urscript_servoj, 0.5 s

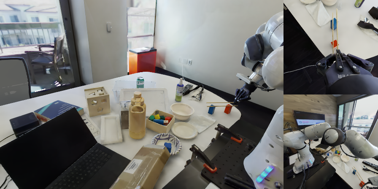R joints -54 74 -28 -62 54 106 31, 304 -602 80, 28 38 -88, 80 -60 -1, 3. Camera 29 524 632, 65 -59 -47, -66 -75 3
servoj([-0.9406, 1.2937, -0.4950, -1.0820, 0.9389, 1.8456, 0.5484])
rq_move(245)

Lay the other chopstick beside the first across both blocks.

servoj([-0.9496, 1.3317, -0.4874, -1.0489, 0.9468, 1.8608, 0.5449])
rq_move(255)
